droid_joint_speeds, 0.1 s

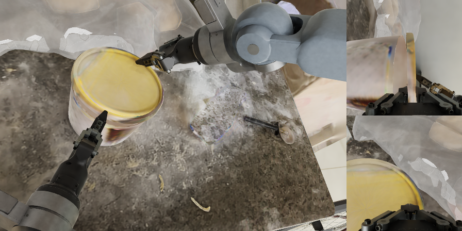R joints 63 61 -113 97 118 -22 1, 578 -67 157, 38 37 -85, 70 -71 0, 0. L joints 83 -70 -16 -128 -103 8 -18, 438 33 165, 84 -52 -15, 13 -8 99, 14. Camera 162 200 708, 41 -46 -79, -21 -89 41

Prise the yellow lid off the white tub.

[0.12, -0.05, 0.00, 0.09, 0.01, -0.03, 0.01, 1.00, 0.00, 0.00, 0.00, -0.03, 0.00, 0.01, 0.04, 1.00]
